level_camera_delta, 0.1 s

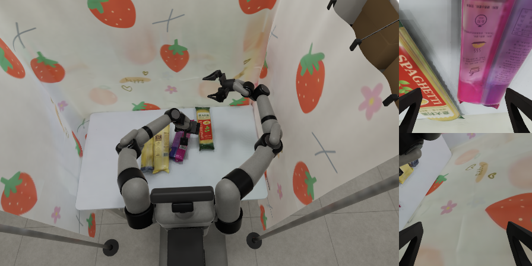R 36 890 733, -91 36 19, -27 -88 40, 90. L -65 1201 677, 5 97 24, -99 1 16, 90. Camera 1279, 0 88 48, 100 0 0

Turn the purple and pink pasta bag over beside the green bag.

L485496499501504501501
